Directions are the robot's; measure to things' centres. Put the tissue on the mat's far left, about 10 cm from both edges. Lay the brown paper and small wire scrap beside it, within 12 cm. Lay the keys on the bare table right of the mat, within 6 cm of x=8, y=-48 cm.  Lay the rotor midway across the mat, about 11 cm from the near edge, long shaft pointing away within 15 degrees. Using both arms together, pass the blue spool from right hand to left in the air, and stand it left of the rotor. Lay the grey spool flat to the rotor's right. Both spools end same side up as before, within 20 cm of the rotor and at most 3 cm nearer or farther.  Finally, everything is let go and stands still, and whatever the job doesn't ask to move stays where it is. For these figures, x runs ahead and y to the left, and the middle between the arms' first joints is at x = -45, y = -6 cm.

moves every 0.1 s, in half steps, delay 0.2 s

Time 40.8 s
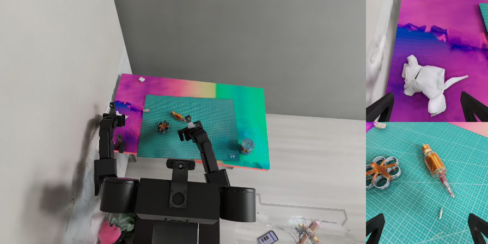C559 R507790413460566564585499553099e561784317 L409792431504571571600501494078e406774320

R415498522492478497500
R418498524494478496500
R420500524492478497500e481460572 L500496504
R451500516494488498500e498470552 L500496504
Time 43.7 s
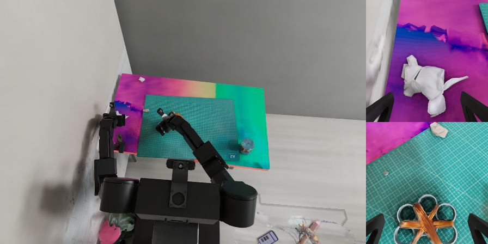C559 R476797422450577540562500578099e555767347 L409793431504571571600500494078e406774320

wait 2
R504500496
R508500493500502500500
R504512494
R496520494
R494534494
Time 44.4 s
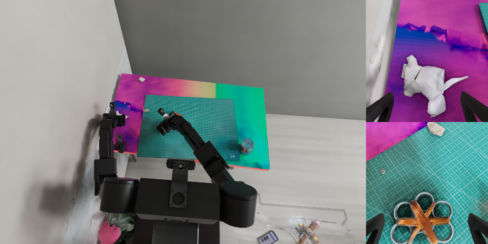C559 R477797423451577541563499578099e555766347 L409793431504571571600500494078e406774320

R493540492e502496504
R493538490e502494506
R498532494
R504516506
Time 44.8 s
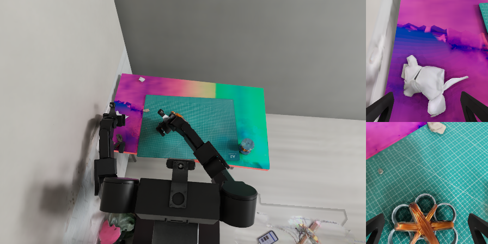C559 R475802421450577540562500578099e555766348 L409793431504571571600500494078e406774320

R504508506
R500504502500502500494
R500502500500500500494
R500502500500500500488
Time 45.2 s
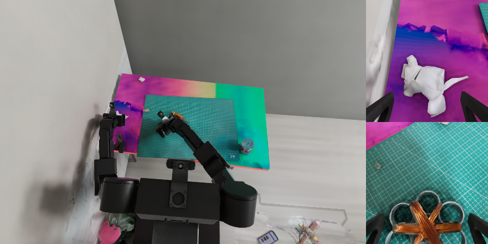C559 R475804422450577540563500578097e555766348 L409793431504571571600500494078e406774320

R500502500500500500488
R500504500500500500488
R502504500500502500488
R502504500500502498494
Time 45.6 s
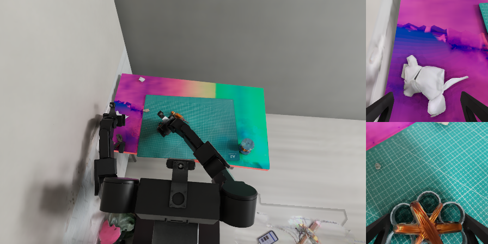C559 R475804422450576541563500578084e555766348 L409793431504571571600500494078e406774320

R500502498500500500494
R498496498498500500494
R500492498500500500504
R498474500
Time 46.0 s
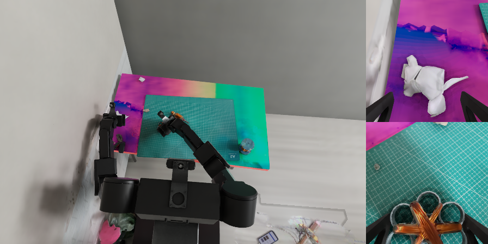C559 R476804422450577541563500578084e556766348 L409793431504571571600500494078e406774320

R498460498e513488513
R496440502e515484515
R500430506506496498500
R492444507
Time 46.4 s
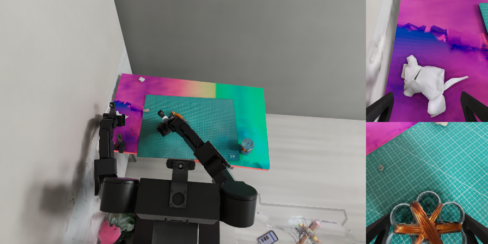C559 R476801421452578539563501577084e556765349 L409793431504571571600500494078e406774320

R490464507506500506500
R496484504
R496488502
R496488500
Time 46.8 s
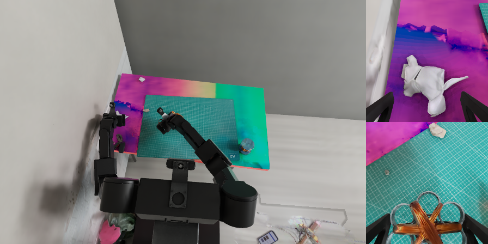C559 R476795422451578540563499578084e558763350 L409793431504571571600500494078e406774320

R496488500
R498492500
hold
hold
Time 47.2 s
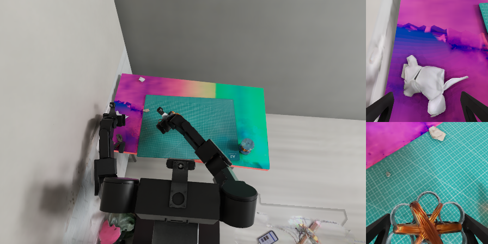C559 R476794422451577541563499578084e558764350 L409793431504571571600500494078e406774320

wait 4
R525492492498506500500
R551484484498512500500
R568490477500516500500
R572502471500516500500
